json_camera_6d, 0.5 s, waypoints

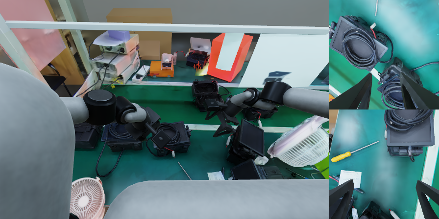R 193 68 603, -49 67 56, -14 -69 71, 87. L -55 89 532, 17 56 81, -71 64 -29, 39. Base. Camera 713, 1 -70 -72
{"right": {"position": [0.193, 0.068, 0.603], "rotation": [-0.861, -0.263, -0.435, -0.145, -0.693, 0.706], "gripper": 0.087}, "left": {"position": [-0.055, 0.089, 0.532], "rotation": [0.681, 0.529, -0.507, -0.713, 0.637, -0.293], "gripper": 0.039}, "base": [0.000, 0.000, 0.000]}

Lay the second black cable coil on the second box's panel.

{"done": true}
